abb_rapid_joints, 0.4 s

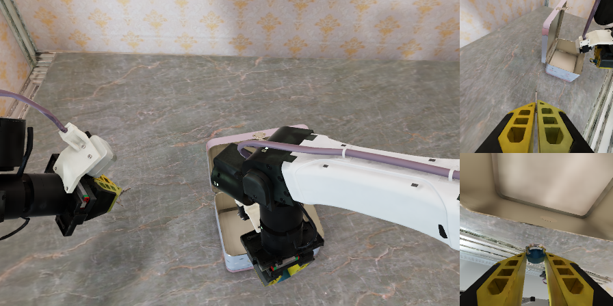R joints 54 102 75 -71 -4 24, 157 -70 79, -15 -8 -99, 49 -87 -1, 23. L joints -1 49 38 -38 34 32, 231 193 170, 50 -60 -62, -77 -64 0, 0. Camera -98 -19 697, 62 6 -78, 7 -100 -2
T_ROB_R: MoveAbsJ [53.7,101.8,74.5,-71.3,-3.9,24.0], vmax, fine, tool0;
T_ROB_R: g_MoveTo 23.0;
T_ROB_L: MoveAbsJ [-1.1,49.3,38.1,-37.5,34.4,32.4], vmax, fine, tool0;
T_ROB_L: g_MoveTo 0.5;

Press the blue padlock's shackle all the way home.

T_ROB_R: MoveAbsJ [57.8,103.0,77.0,-77.0,1.0,6.6], vmax, fine, tool0;
T_ROB_R: g_MoveTo 0.0;
T_ROB_L: g_MoveTo 0.0;
